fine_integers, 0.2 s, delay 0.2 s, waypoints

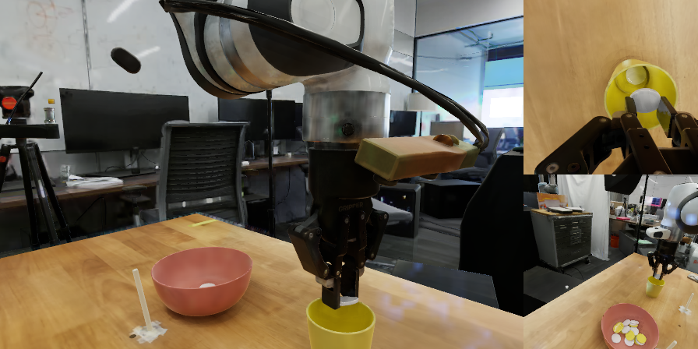R 561 -139 110, 0 1 -100, -100 10 0, 28. Camera 270 -352 296, 63 76 -14, 77 -64 -2
56074,-13877,10979,-21090,23279,104,2800

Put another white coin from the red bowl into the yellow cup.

56458,-14199,9479,-20980,23331,-31,7
